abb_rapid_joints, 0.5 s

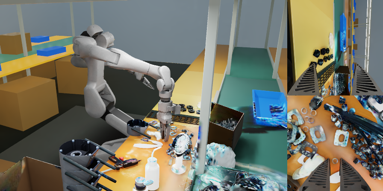R joints 5 -31 -113 -60 59 -63 40, 582 -273 17, 0 0 -100, 70 -71 0, 30. L joints 153 -18 -14 -163 -97 21 25, 362 263 192, 93 1 -38, 38 -1 93, 119. Camera 955 -1670 813, -32 88 -34, 94 34 0
T_ROB_R: MoveAbsJ [5.4,-31.1,-113.0,-60.2,58.7,-63.3,40.0], vmax, fine, tool0;
T_ROB_R: g_MoveTo 30.3;
T_ROB_L: MoveAbsJ [152.6,-18.3,-14.0,-162.6,-97.0,21.3,25.5], vmax, fine, tool0;
T_ROB_L: g_MoveTo 118.6;

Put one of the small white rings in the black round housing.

T_ROB_R: MoveAbsJ [5.9,-30.3,-115.1,-59.4,61.0,-62.1,39.1], vmax, fine, tool0;
T_ROB_R: g_MoveTo 30.8;
